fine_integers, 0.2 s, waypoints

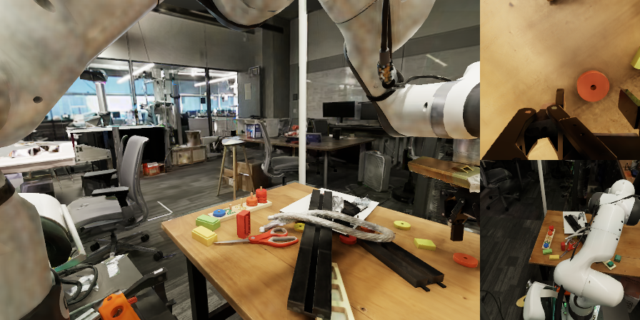R 696 -251 42, -1 -2 -100, 60 80 -2, 55. Camera 76 -304 319, 60 77 -21, 78 -62 -3
69585,-25136,4217,-9925,-29795,396,5525

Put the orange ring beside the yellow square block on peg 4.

69869,-25001,4232,-9729,-29839,89,5603
